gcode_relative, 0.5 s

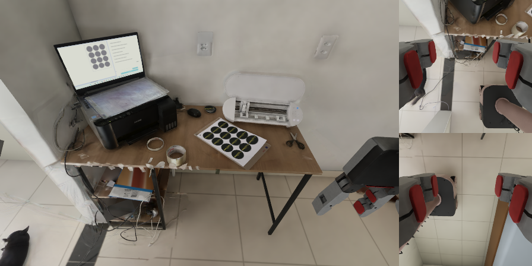R 339 -410 185, -1 4 -100, -3 -100 -4, 105. L 347 489 396, 57 0 -82, -1 -100 0, 104. Base. Camera 76 0 702, 74 -1 -67, 1 -100 2

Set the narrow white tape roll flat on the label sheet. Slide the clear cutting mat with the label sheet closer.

T1 G91 G1 X0.0 Y-0.3 Z0.2 A0.0 B0.0 C0.0 S106.0
T2 G91 G1 X0.0 Y0.0 Z0.0 A0.0 B0.0 C0.0 S106.0
M100 (base) 24.5 -7.0 0.0
